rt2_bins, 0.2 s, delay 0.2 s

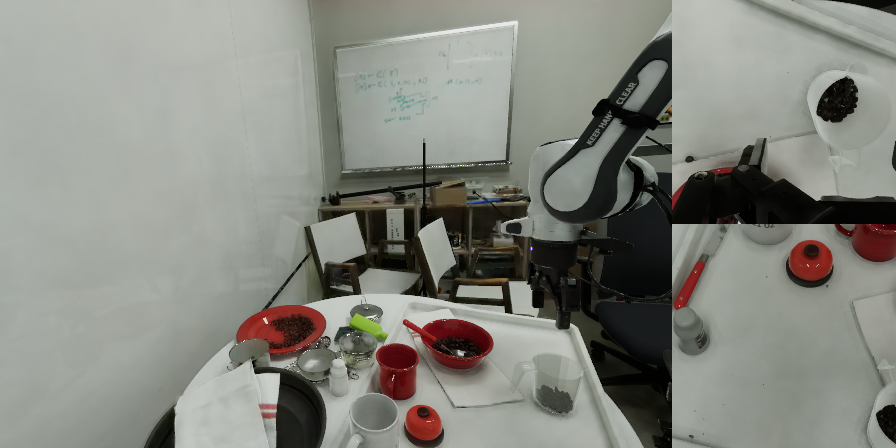R 394 -151 166, -3 6 -100, -46 88 7, 84. Camera 402 562 533, 55 -80 -24, -83 -55 -7

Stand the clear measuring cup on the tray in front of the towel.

1 128 128 128 128 128 128 0
